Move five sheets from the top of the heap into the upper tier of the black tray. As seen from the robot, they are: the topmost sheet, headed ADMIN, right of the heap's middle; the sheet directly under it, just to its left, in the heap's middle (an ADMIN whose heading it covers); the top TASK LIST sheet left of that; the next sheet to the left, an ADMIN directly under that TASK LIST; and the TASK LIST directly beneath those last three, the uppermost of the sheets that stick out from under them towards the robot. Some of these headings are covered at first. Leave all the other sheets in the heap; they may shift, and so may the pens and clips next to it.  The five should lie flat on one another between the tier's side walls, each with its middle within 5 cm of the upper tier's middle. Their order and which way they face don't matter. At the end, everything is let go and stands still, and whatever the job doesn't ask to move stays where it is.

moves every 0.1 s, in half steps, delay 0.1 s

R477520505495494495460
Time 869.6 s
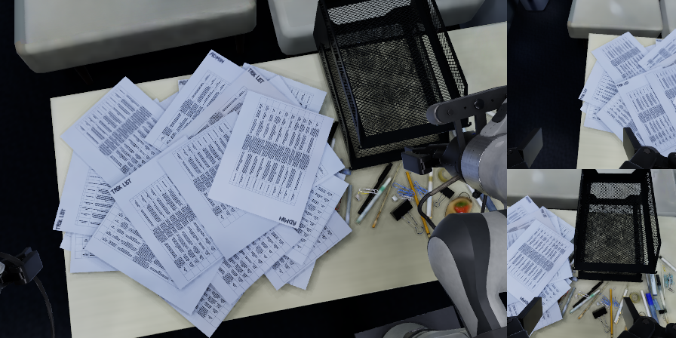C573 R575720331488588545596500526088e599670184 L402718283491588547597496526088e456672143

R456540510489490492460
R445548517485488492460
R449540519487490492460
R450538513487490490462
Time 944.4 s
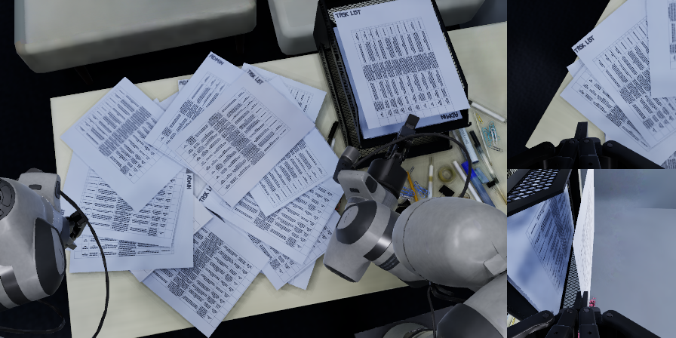C573 R582762360546506589499400508001e574647260 L410773296500600500573500568000e440644200

R500524500494500497499
R498524500494500499499
R498516502494500499499
R500512500
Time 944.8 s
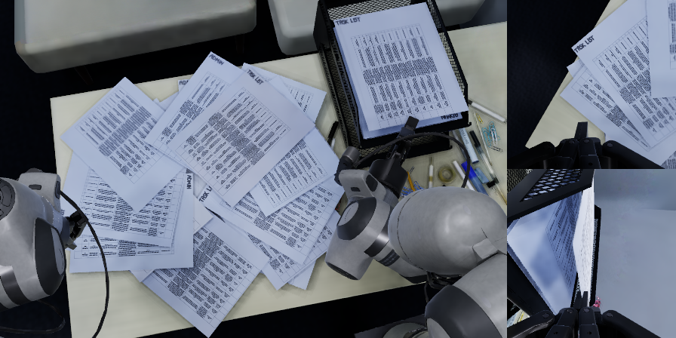C573 R583767361546510588497401512001e572648263 L410773296500600500573500568000e440644200

R502512500496500499499
R500514500
R500514502496500499499
R500512502
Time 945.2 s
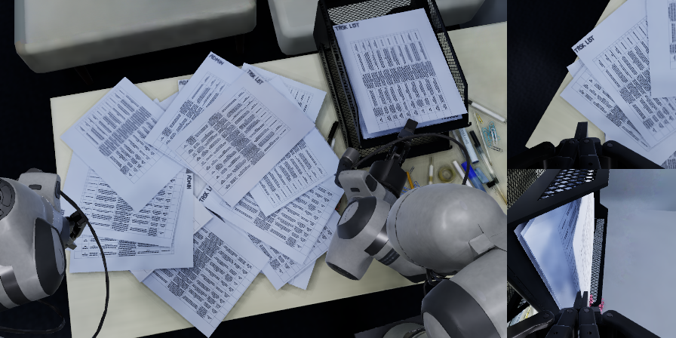C573 R583770360546512588497401515001e571649265 L410773296500600500573500568000e440644200

R500504502
hold
hold
hold
R500496502488502510517
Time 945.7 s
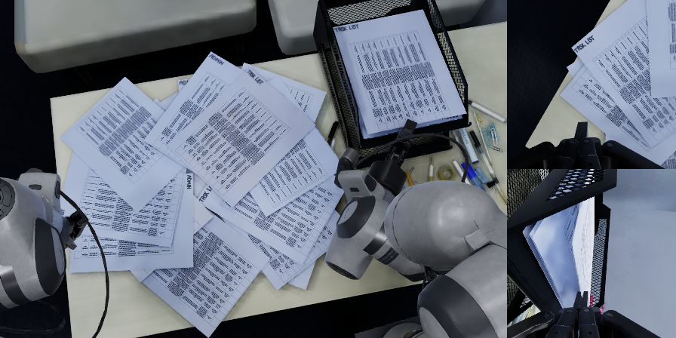C573 R583771361546513588497401516001e572648264 L410773296500600500573500568000e440644200

R500492502477502521517
R504490503470504526516
R506496499470502524512
R506510487473502522500
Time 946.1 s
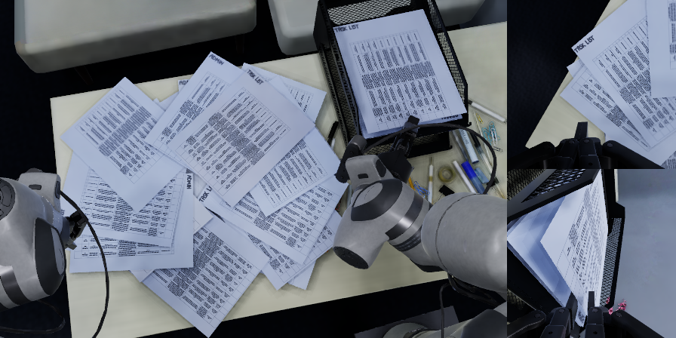C573 R584770361544533583512406532017e581645253 L410773296500600500573500568000e440644200

R505506478473504522500
R500484456484502514532
R492462440495500503532
R469440447502500498529
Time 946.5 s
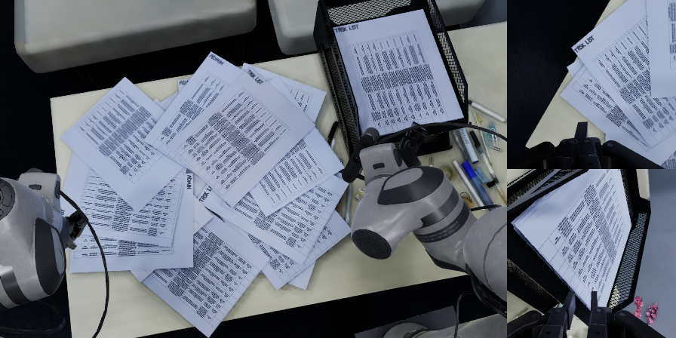C573 R584770355539551576524414545026e589645241 L410773296500600500573500568000e440644200

R450426469500502498520
R462450495500502500511
R492488497
R506508499
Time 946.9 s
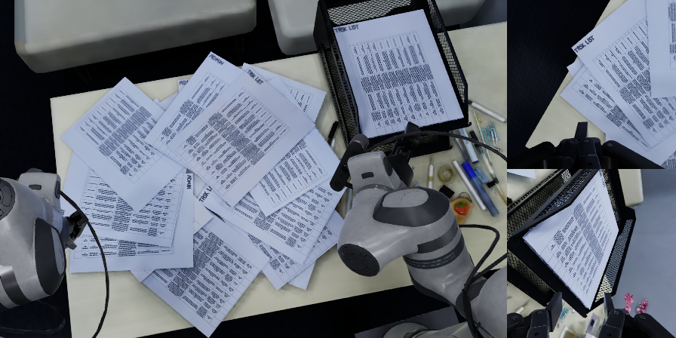C573 R577759349540550577524414544050e596647225 L410773296500600500573500568000e440644200

hold
hold
hold
hold
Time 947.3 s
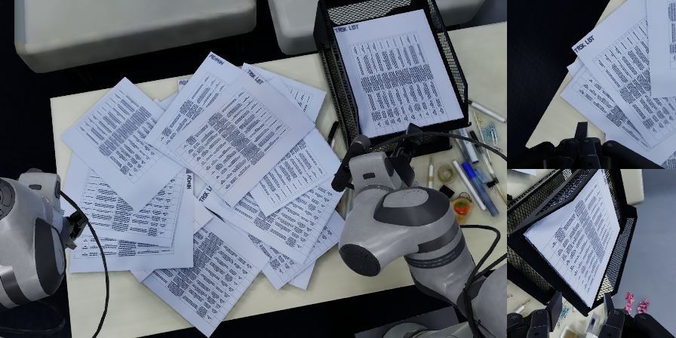C573 R577759349540550577524414544050e596647226 L410773296500600500573500568000e440644200

hold
hold
hold
hold
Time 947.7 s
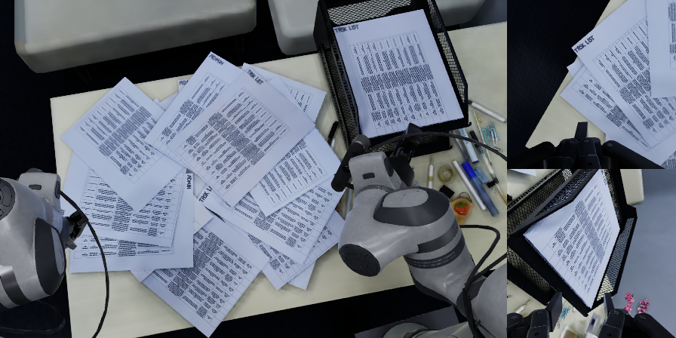C573 R577759349540550577524414544050e596647226 L410773296500600500573500568000e440644200

hold
hold
hold
hold
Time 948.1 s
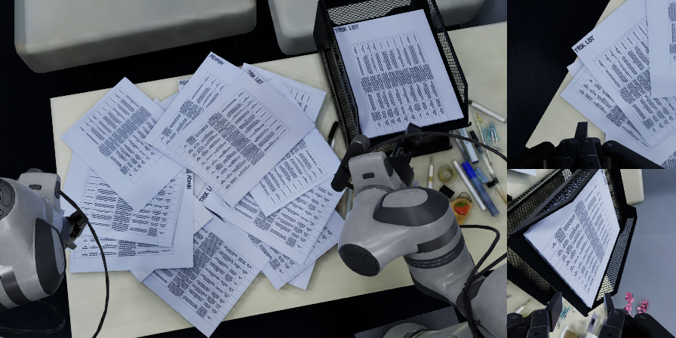C573 R577759349540550577524414544050e596646226 L410773296500600500573500568000e440644200

hold
hold
hold
hold
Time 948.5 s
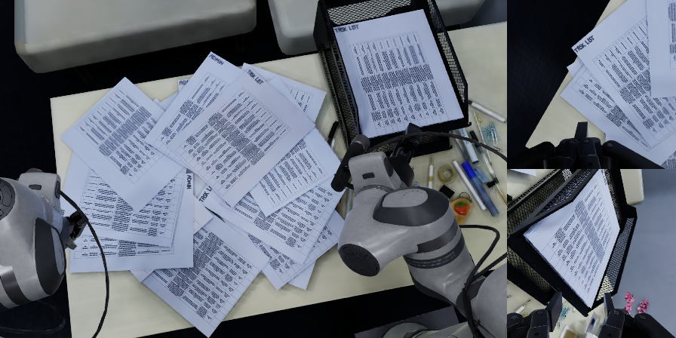C573 R577759349540550577524414544050e596646226 L410773296500600500573500568000e440644200

done
